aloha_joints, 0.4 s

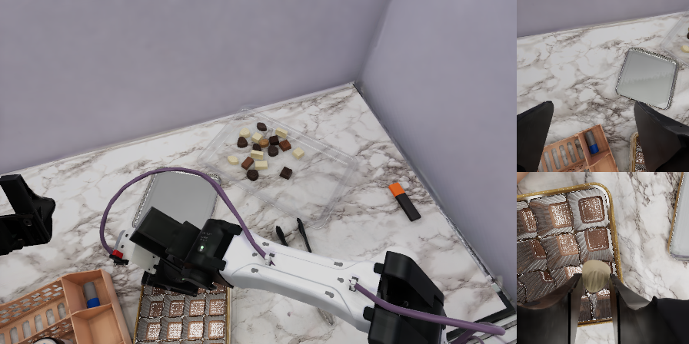R joints 48 122 103 -41 -8 -13, 327 78 102, 23 47 -86, 89 -46 -2, 27. L joints -6 85 88 -29 5 2, 434 251 335, 89 -18 -42, -19 -98 1, 87. Camera 122 -9 765, 50 -18 -85, -33 -94 0
[-0.110, 1.475, 1.543, -0.499, 0.090, 0.032, 1.00, 0.844, 2.133, 1.806, -0.722, -0.137, -0.226, 0.31]

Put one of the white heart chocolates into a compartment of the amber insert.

[-0.110, 1.475, 1.543, -0.499, 0.090, 0.032, 1.00, 0.961, 2.056, 1.734, -0.655, -0.143, -0.239, 0.18]
